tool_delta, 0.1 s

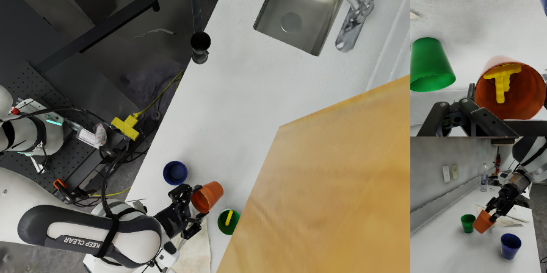R -8 826 -124, 67 64 37, -24 -29 93, 79. Camera 966, 0 100 7, 100 0 0

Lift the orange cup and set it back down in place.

R499499501493495456460
